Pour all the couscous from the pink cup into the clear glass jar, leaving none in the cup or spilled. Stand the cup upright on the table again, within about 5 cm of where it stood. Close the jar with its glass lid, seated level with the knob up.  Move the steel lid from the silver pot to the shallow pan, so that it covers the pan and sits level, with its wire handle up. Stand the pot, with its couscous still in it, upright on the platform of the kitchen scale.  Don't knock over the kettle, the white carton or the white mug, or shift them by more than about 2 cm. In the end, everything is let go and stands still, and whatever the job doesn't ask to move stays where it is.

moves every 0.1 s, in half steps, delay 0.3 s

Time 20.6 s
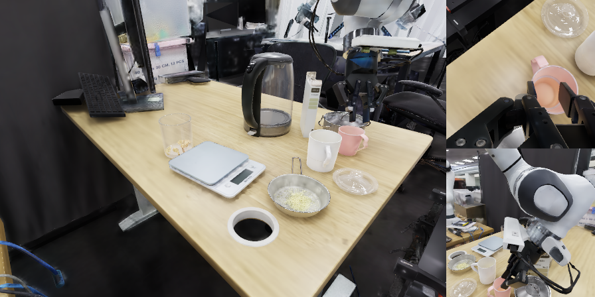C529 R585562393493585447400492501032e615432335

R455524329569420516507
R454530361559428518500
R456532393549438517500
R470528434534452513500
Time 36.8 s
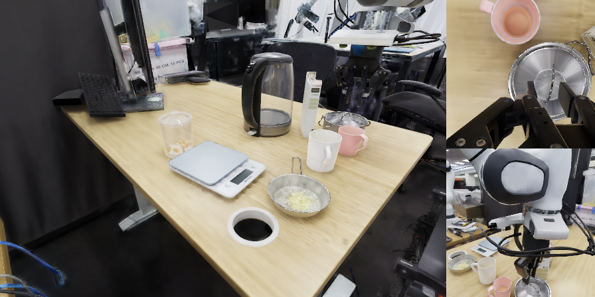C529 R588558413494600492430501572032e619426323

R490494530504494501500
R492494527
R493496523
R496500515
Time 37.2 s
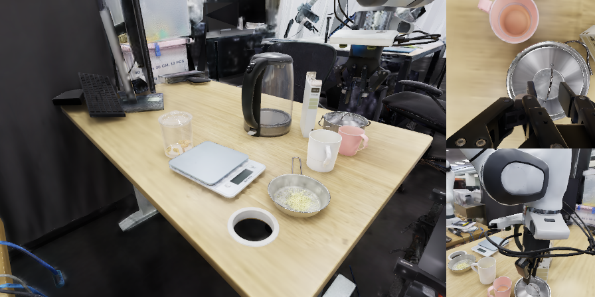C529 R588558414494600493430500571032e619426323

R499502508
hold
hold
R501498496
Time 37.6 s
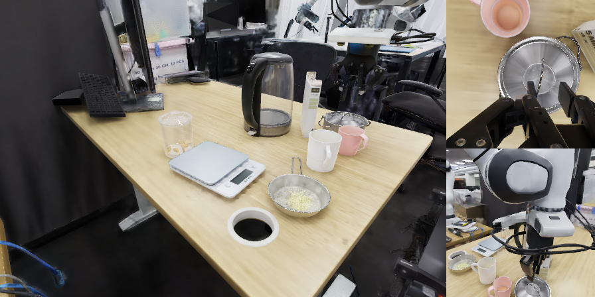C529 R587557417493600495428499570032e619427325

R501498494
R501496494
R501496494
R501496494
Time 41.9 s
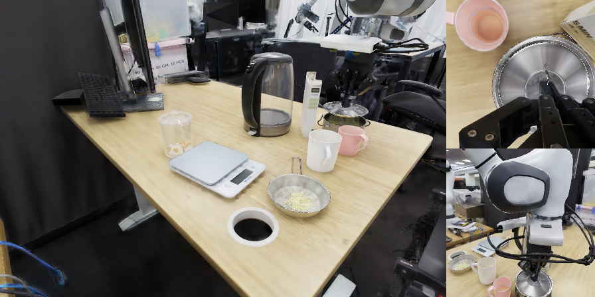C529 R586560418491600497447498585004e618427325

R501438326498406498496
R458454318500394500496
R426466321500388500496
R398478339502386500496
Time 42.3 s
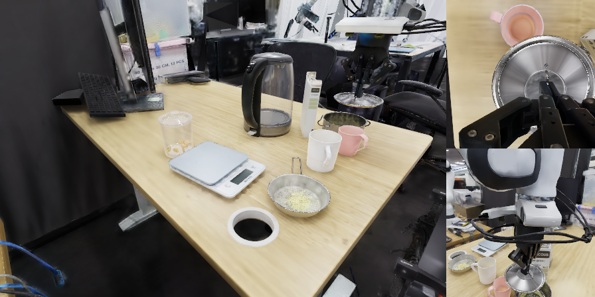C529 R589551410494600494432500574004e624424316

R384484355502388498496
R375494374502390498496
R371500389501394496496
R368510398499394496496
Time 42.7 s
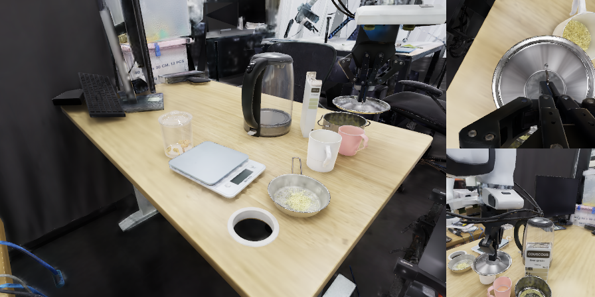C529 R575546383496600492403499524004e632422301

R363518404499396496496
R364536410497394496496
R364552412497394496496
R388568425498404498496
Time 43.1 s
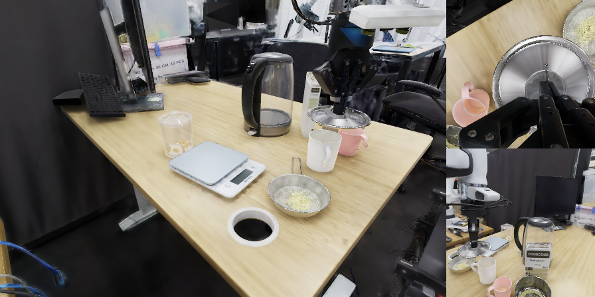C529 R554546365501600493404499471004e630422300

R412576438498416498496
R446568461498436498496
R469556480498452500496
R483538496500466500496
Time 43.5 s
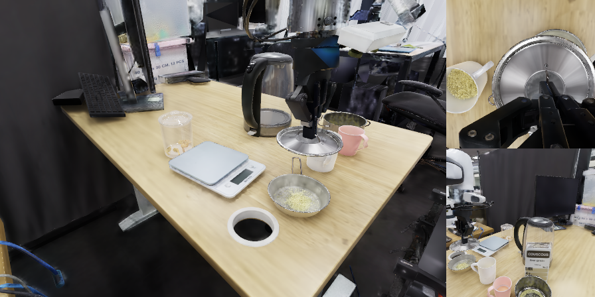C529 R536553350506600495430500429004e620423303

R490524503500476500496
R493512505500484500496
R493504505502488502496
R493500505502490502496
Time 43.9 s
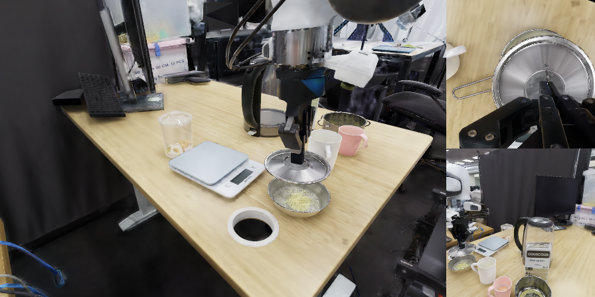C529 R531562345508600495447500415004e611424307

R495498505502492502496
R497498505502492500496
R497498505502494500496
R497498505
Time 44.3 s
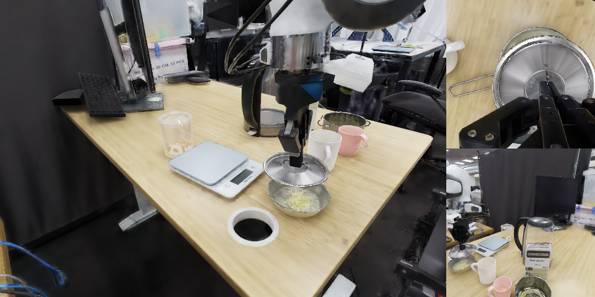C529 R531563346508600495450499414004e610425307

R499498504
R501500506
R501500506
R503500504
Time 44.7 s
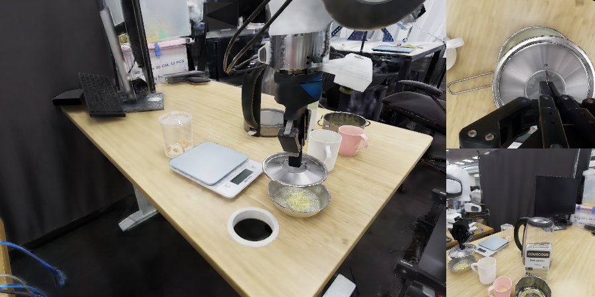C529 R531563345507600495451499413004e610425307

R500500502
hold
hold
hold
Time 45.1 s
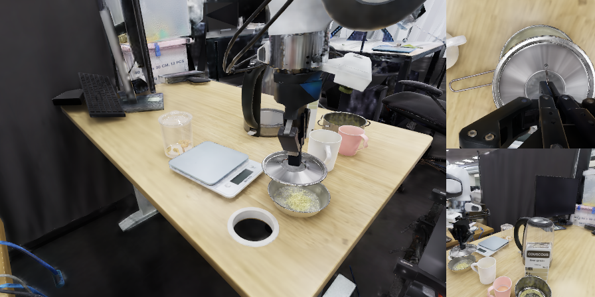C529 R530563346508600496452500412004e610425307

R513512492
R528524486
R528538486
R525548488
R515546492
R507544495
R504536497
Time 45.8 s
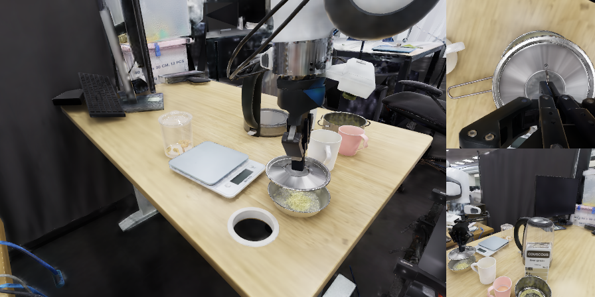C529 R533566345508600496452500412004e609425308

R504528497
R504524497
R504520497
R504520497
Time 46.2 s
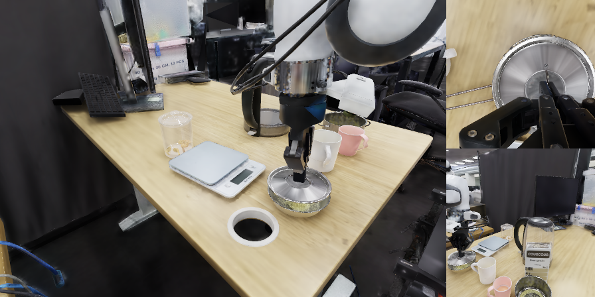C529 R533572345508600496453500412004e606426309

R504518497
R504514497
R504508497
R506508497
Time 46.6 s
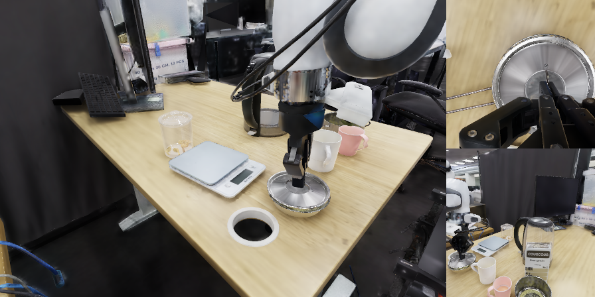C529 R533575345508600496452500412004e604427310

R506506497
R506506497
R506506497
R506506497
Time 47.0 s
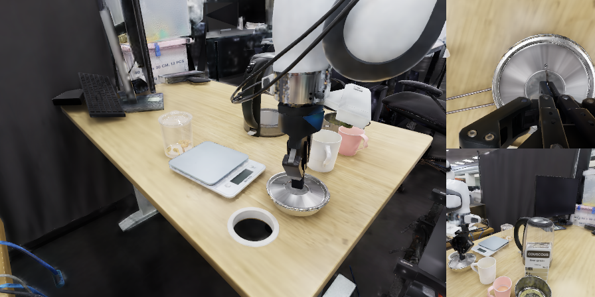C529 R533575345508600496453500412004e603427311

R506506497
R506506497
R506506497
R506506497
R506506497
R506506497
R506502497500500500522
R506496497500500500522
R506494497500500500521
R504490497500500500512
R502478498
R502464498
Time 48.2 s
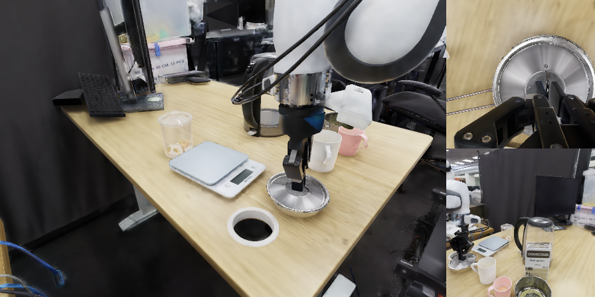C529 R533576345508600496453500412018e603427311

R502450498500502502500
R504438497
R530416496500522502500
R554400496500538502500
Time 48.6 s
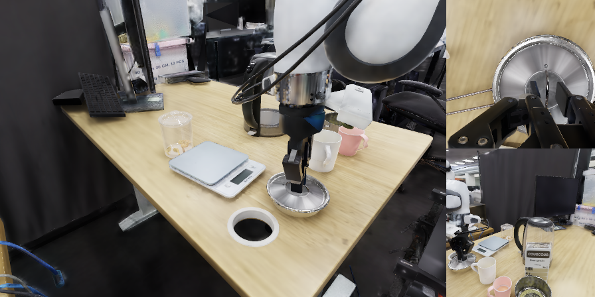C529 R533575345508600496453500412026e604427310

R600394506503564506514
R637394515505584507514
R665412537507598509512
R677428553509608507500
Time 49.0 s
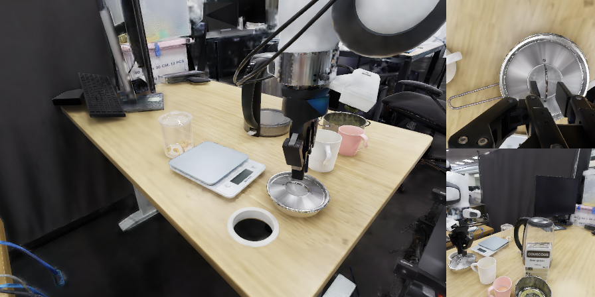C529 R535567346506600497444501417027e611425307

R673450578507612505500
R661468596504614501500
R642486617502612500500
R626498632500610498500
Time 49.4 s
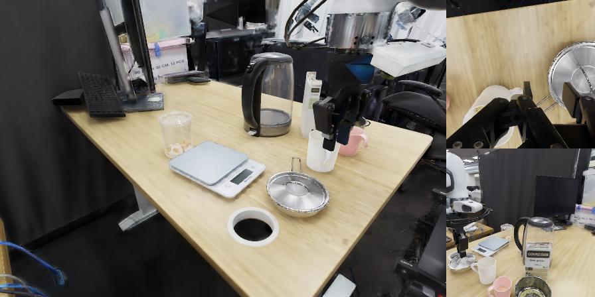C529 R551557353501600498416500446040e629422299

R611508642498606498500
R597516656498604498500
R588524661498600498500
R582532664497596496500
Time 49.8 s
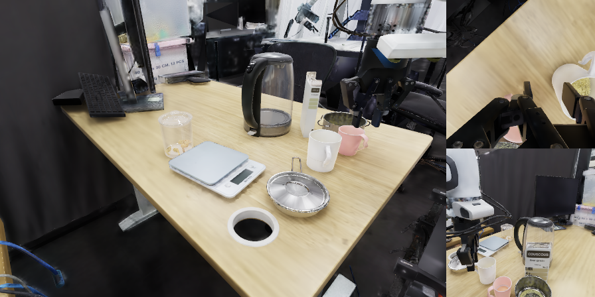C529 R576555372499600501400499506040e636422295

R566536638497584496500
R551538616497572496500
R529534579498554498500
R516526552498540500500
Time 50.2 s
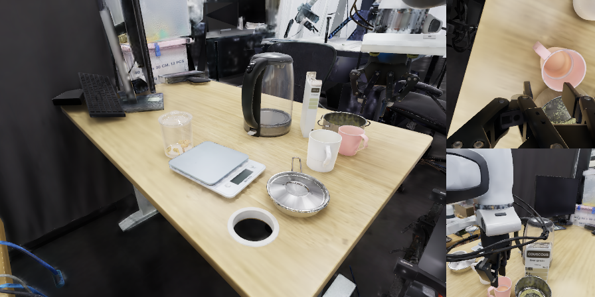C529 R590557393499600501415498552040e630422305

R505518532498528502500
R499512518498520502500
R495504511499516504500
R495498507497512505500
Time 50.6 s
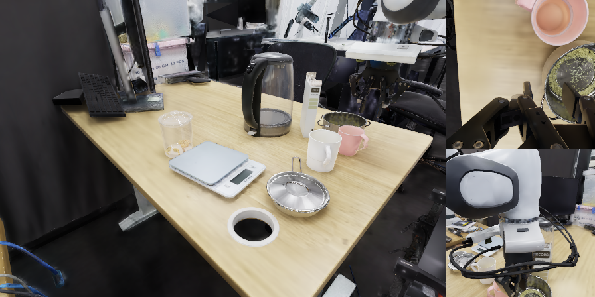C529 R597563405502600501430500572040e624424316

R495496507497510505500
R495494507499508504500
R495494505499506504500
R494494503499506504500
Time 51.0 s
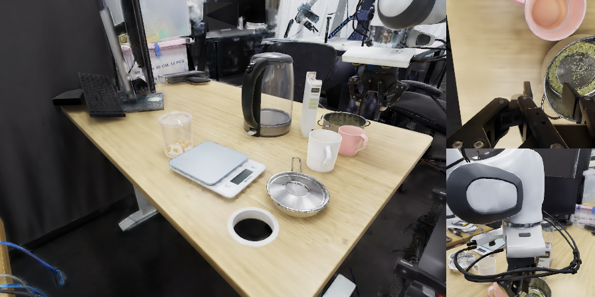C529 R597565406502600501434501575040e623425319

R494494503499506504500
R496496501
R498496498
R497498496
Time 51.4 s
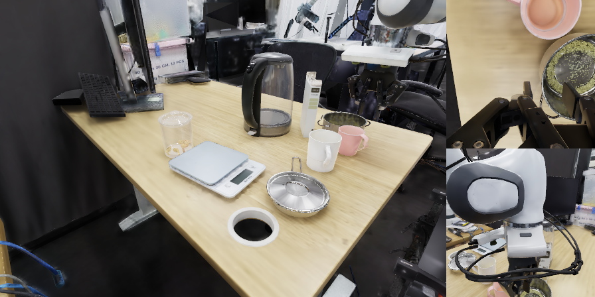C529 R597564407501600501435500576040e623425319

R497498496
R499498496
R501498496
hold
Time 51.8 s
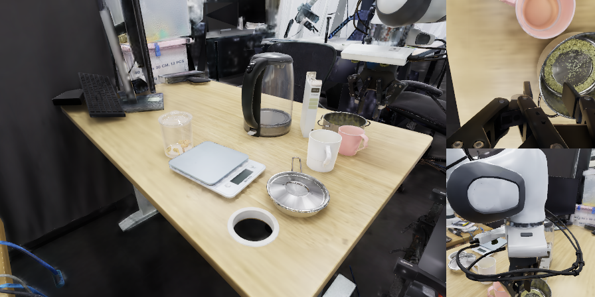C529 R596564407500600501437499577040e623425319

hold
hold
hold
hold
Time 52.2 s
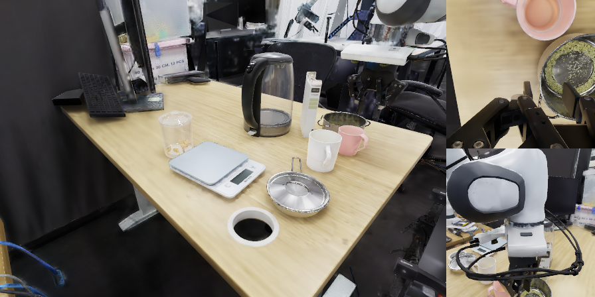C529 R596564407500600500437500577040e623425319

R500516500
R500534500
R500558500
R498578502
R499576504
R499568504
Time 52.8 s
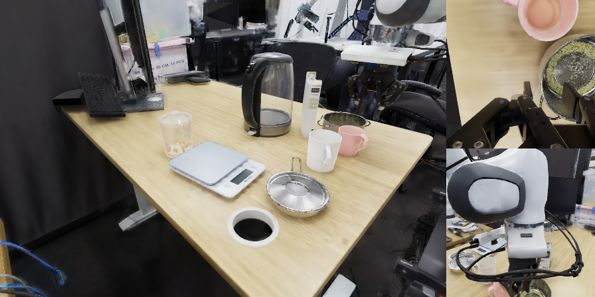C529 R596565406500600499436500577040e622425320

R499550506
R499534508
R499522508
R499512510
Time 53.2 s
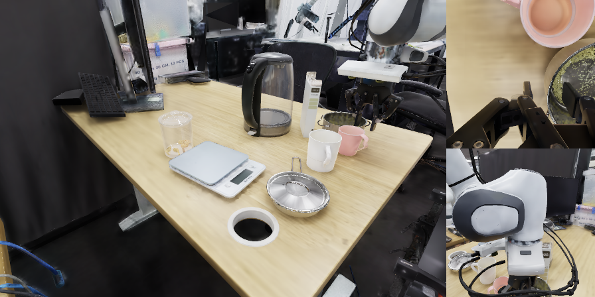C529 R596574406500600498436502577040e619427326

R499508510
R497508508
R497508508504500501460
R497508508504500501460
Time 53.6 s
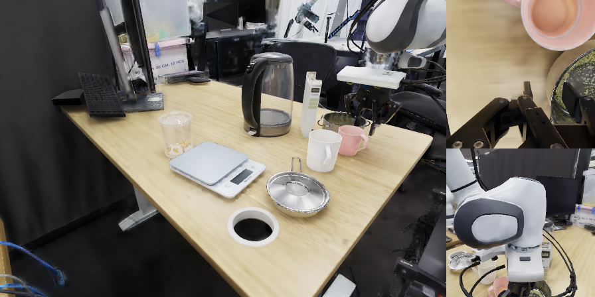C529 R597577406500600498436502577040e618428328

R499508506504500499463
R501506504502500500472
R500504502502500500482
R500502500500500500491
